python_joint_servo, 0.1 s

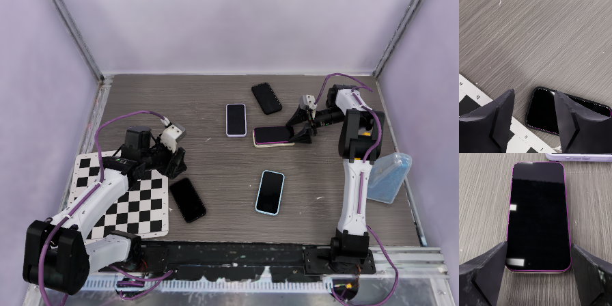R joints -5 149 120 -88 -70 -117, 443 -198 35, -7 95 -31, 100 6 -3, 72. L joints -14 65 39 -18 24 17, 276 175 117, 53 -56 -64, -68 -73 7, 45. Camera -175 -8 956, 50 3 -87, 1 -100 -2
right.servo_j([-0.093, 2.602, 2.094, -1.533, -1.213, -2.045])
right.gripper.move(0.072)
left.servo_j([-0.240, 1.138, 0.672, -0.309, 0.425, 0.298])
left.gripper.move(0.045)

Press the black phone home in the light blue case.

right.servo_j([-0.094, 2.602, 2.094, -1.533, -1.211, -2.045])
right.gripper.move(0.031)
left.servo_j([-0.071, 1.123, 0.762, -0.379, 0.666, 0.513])
